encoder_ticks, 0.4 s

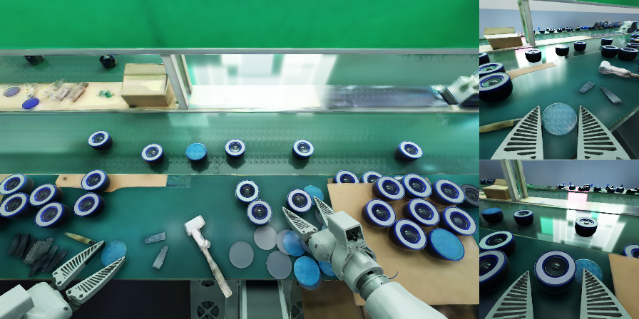R joints -115 3 -8 -140 -22 -52 24, 474 -114 25, 78 25 -57, 31 -95 1, 89. L joints 149 46 -32 -101 -41 -10 -37, 346 410 16, 76 -43 -49, -50 -87 0, 67. Camera 286 63 593, 52 0 -85, 0 -100 0
735,2081,1958,455,1798,1454,2322,89,3743,2572,1683,896,1586,1938,1621,67

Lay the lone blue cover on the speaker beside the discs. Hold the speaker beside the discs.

734,2082,1962,456,1808,1456,2324,86,3747,2574,1679,891,1590,1945,1626,63
